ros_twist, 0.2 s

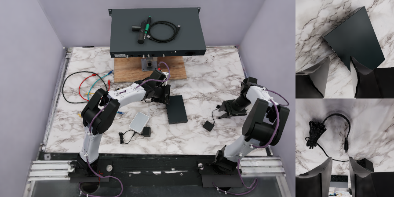R 263 -368 46, 5 6 -100, -100 -8 -5, 31. L 337 -63 56, 31 -54 -78, -41 -82 41, 39. Camera -156 40 965, 49 -1 -87, -2 -100 0

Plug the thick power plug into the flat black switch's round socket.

right_twist: {linear: {x: 0.000, y: -0.002, z: 0.001}, angular: {x: -0.01, y: 0.01, z: 0.02}}
right_gripper: {position: 0.031}
left_twist: {linear: {x: 0.004, y: 0.000, z: 0.000}, angular: {x: 0.00, y: 0.00, z: 0.00}}
left_gripper: {position: 0.040}
